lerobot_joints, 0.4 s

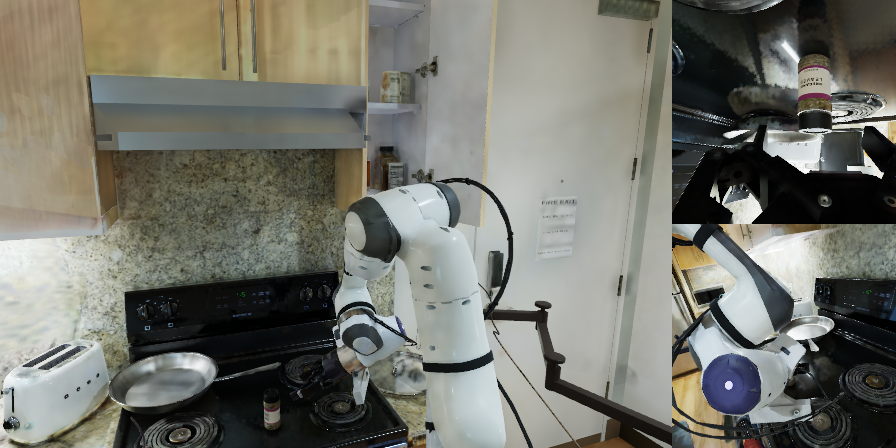R joints 47 12 -55 -148 111 131 -150, 516 37 117, 59 56 -58, -70 72 -2, 87. Camera -426 564 769, 81 -56 -18, -57 -82 0
{"j1.pos": 47.2, "j2.pos": 11.9, "j3.pos": -55.4, "j4.pos": -148.1, "j5.pos": 110.6, "j6.pos": 130.6, "j7.pos": -149.7, "grip.pos": 98}

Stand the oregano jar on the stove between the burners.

{"j1.pos": 48.3, "j2.pos": 7.4, "j3.pos": -56.0, "j4.pos": -150.4, "j5.pos": 110.0, "j6.pos": 133.7, "j7.pos": -150.2, "grip.pos": 99}
